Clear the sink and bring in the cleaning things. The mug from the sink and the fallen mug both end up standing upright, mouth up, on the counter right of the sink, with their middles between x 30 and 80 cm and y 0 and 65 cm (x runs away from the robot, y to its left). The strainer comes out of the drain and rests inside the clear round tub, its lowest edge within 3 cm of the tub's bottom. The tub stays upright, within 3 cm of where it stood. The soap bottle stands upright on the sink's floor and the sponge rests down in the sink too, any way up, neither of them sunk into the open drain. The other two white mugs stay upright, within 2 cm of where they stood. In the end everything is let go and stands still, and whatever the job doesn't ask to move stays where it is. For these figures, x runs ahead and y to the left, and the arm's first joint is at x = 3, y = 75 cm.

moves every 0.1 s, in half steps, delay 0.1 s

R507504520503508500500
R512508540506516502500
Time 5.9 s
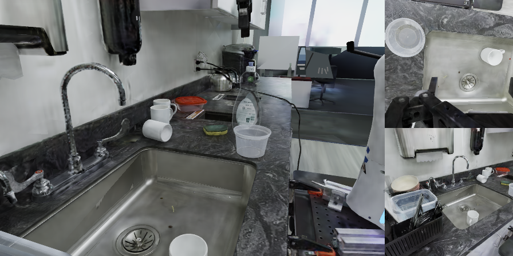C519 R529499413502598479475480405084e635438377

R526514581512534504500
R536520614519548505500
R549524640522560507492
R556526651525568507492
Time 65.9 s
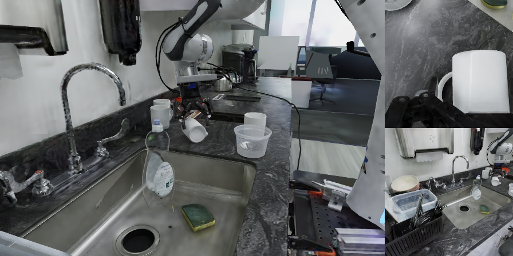C519 R501579465519589458405505468083e562464416

R475518506482496507500
R476506502488496509500
R478496499490498510500
R481492498491498511500
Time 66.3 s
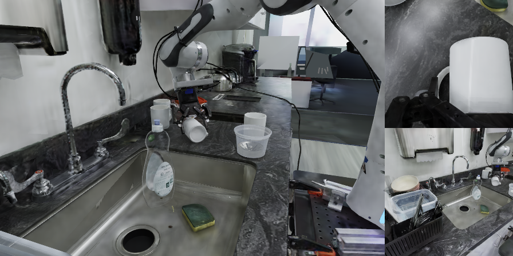C519 R500583466522585453406506467083e559471421

R484492498491498511500
R486494499493498510500
R490496500494498508500
R494500501495500506460
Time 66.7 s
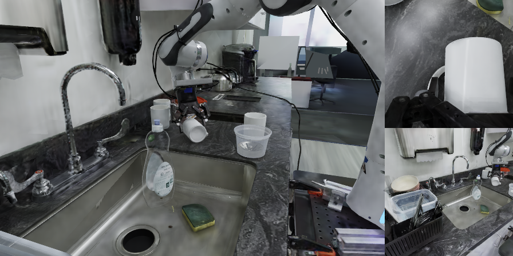C519 R498582466520585451406503466083e559472421

R497502500498500503460
R498502499499500502460
R498502499500500500460
R498502496501500498460
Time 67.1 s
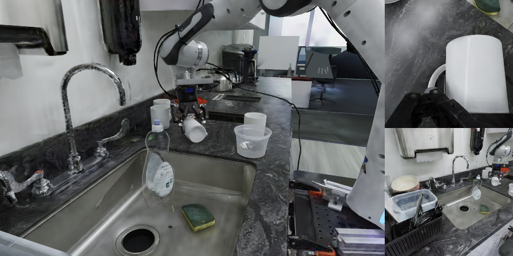C519 R498582466518584449406500466068e560472422

R500502497501500498460
R500502497501500498460
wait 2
R500480500
R502460501
R509446504515508494490
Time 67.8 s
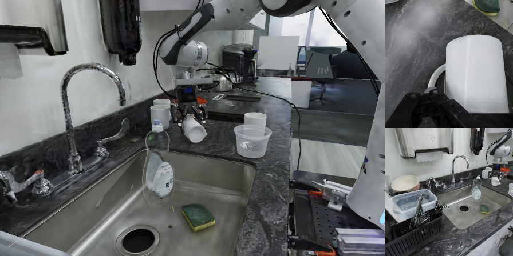C519 R497581465518584449406500466068e559472422

R519434512529516489490
R534428518551526483490
R546428522567534481490
R551434522580538481490
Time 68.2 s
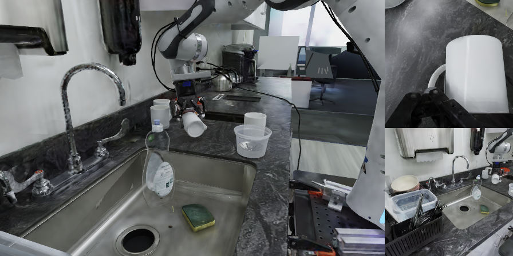C519 R497576469520590460404509473068e561467417

R554440521586540483490
R552450525588540487490
R548460529589538490490
R542468537588534494490
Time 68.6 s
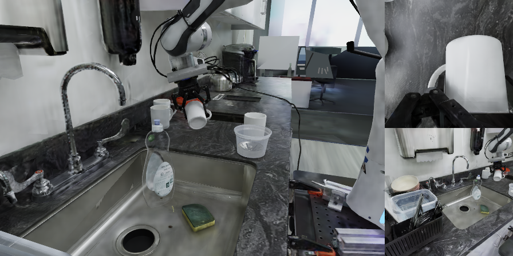C519 R501568476527596498404527500068e565456404

R536474542589532495490
R530482550590530498490
R524490554590528501490
R521500561588526504490
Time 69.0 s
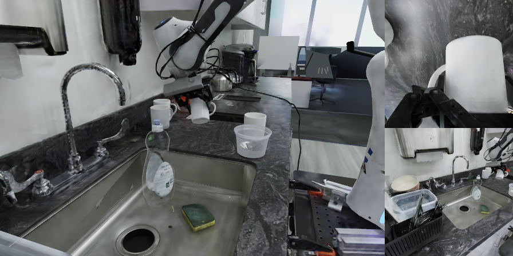C519 R505565484536586537408526530068e565453395

R518510569586524503490
R515522567576520503490
R509530564566516503490
R501538548548508504490
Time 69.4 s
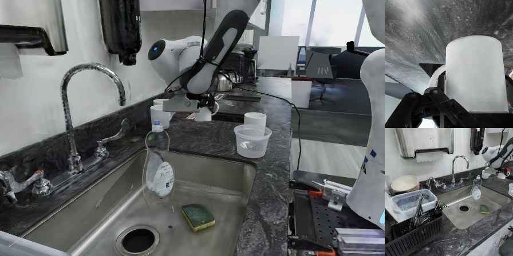C519 R509567492544564563414510550068e558458389

R495542539530504503490
R492538527518498503490
R491532521510496503490
R492516517506496502490
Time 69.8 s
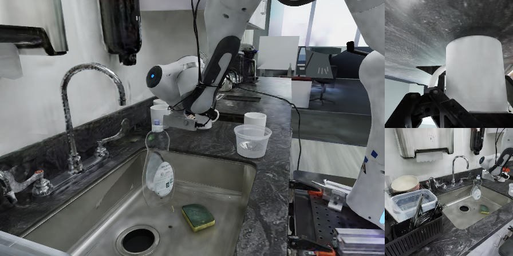C519 R509575496547554570417502555068e550466386

R495504514503496502490
R494496511503496502490
R497496508
R498496509
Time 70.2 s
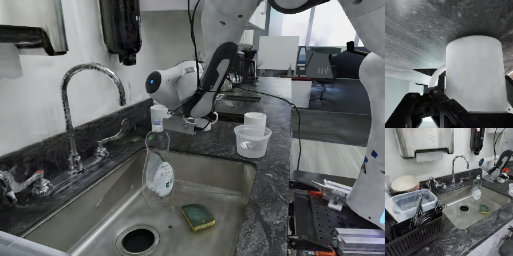C519 R509576497547553571416501555068e548469386

R500496507
R500496507
R502498504
hold
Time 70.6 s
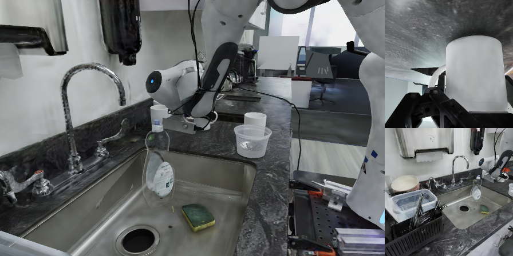C519 R508576498546552572416500554068e548469386

R504502498
R505502496
R505502496
R502500497
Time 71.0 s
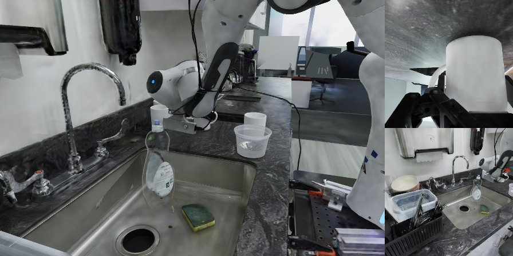C519 R508576498546552572416500554068e548469386

hold
hold
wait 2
R500496497499500502516
R500496497499500502516
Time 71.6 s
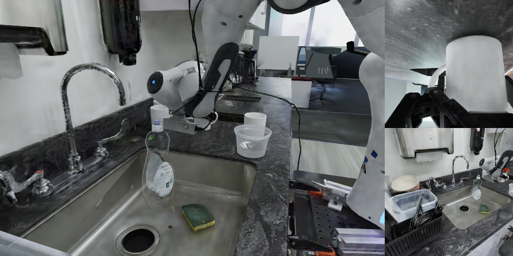C519 R509576498546552572416500554068e548469386

R501496498499500502516
R502498497499500502509
R504504495
R504506495
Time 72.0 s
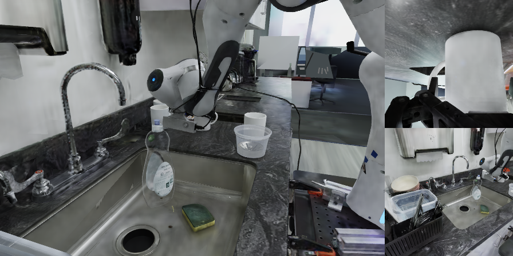C519 R508575498545553572416499554083e548468386

R492496481
R480482467
R464462445
R459446426
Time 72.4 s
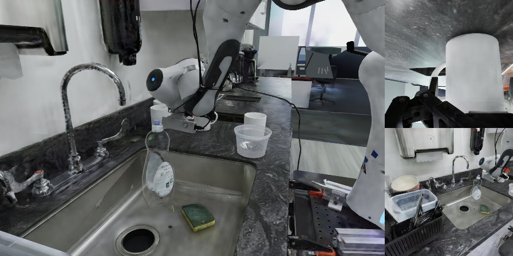C519 R506574496544553572415499552083e549467385

R464428425
R468420430500506497500
R480428450497506498500
R489438469497506498500
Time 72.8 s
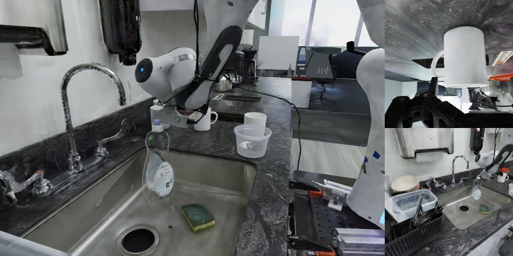C519 R500565486542552574414498551083e553462380

R498460483495506496500
R502478494496506495500
R502490497496504492500
R502496497496504492500
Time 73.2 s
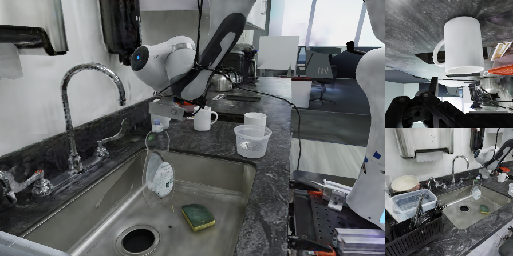C519 R499559483542553573415496552083e556459379

R502496497496504492500
R502496497498504493500
R500498497496504495500
R497500498
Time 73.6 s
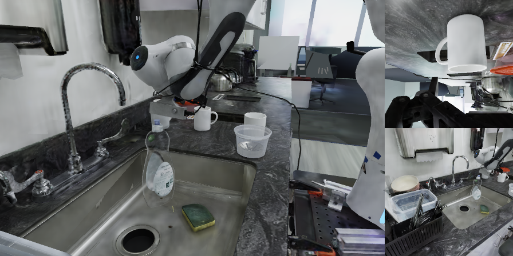C519 R500558483544553572415498553083e556459379

R496502499
R496504502
R496504505
R498504506
